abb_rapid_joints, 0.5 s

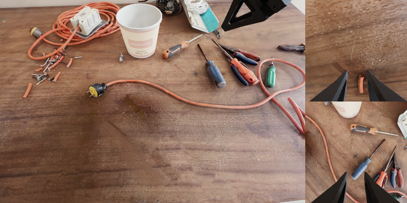R joints -104 51 92 -122 -101 -23 68, 502 -139 179, 28 32 -91, 75 -67 0, 28. L joints 84 -113 -97 107 85 -13 -76, 280 550 37, 0 1 -100, -14 -99 -1, 32. Torso joints 140. Base. Camera 219 26 340, 50 -1 -87, 0 -100 0
T_ROB_R: MoveAbsJ [-103.9,51.1,92.3,-122.4,-100.8,-23.2,67.7], vmax, fine, tool0;
T_ROB_R: g_MoveTo 28.5;
T_ROB_L: MoveAbsJ [83.6,-112.7,-97.1,107.5,84.9,-13.0,-76.4], vmax, fine, tool0;
T_ROB_L: g_MoveTo 32.5;
Set_torso [139.9];
Set_base [0.0,0.0,0.0];

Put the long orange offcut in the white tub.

T_ROB_R: g_MoveTo 30.4;
T_ROB_L: MoveAbsJ [78.2,-113.4,-94.8,105.2,85.4,-15.8,-72.8], vmax, fine, tool0;
T_ROB_L: g_MoveTo 33.9;
